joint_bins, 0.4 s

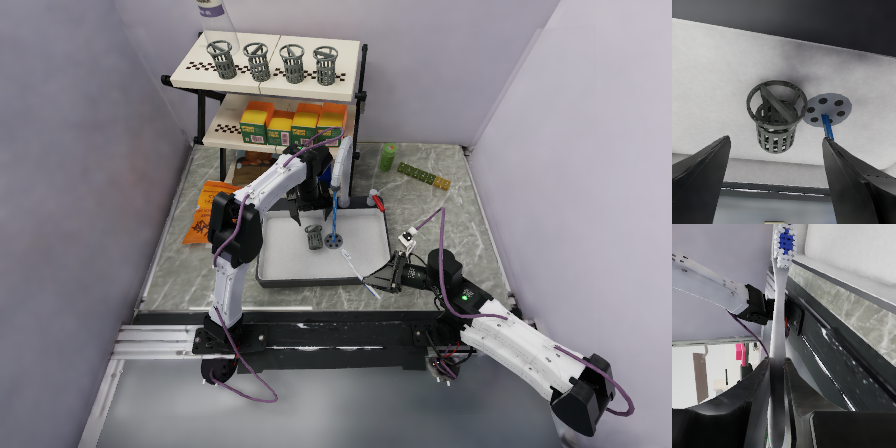R joints 39 31 12 2 -28 70, 116 -72 160, 37 90 -25, 12 -32 -94, 12. L joints -33 124 112 -77 -3 -44, 338 79 104, 6 1 -100, 20 -98 1, 76. Camera -131 33 864, 51 -3 -86, -3 -100 2

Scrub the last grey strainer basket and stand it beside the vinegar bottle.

128 128 128 128 128 128 0 128 129 130 126 129 128 225
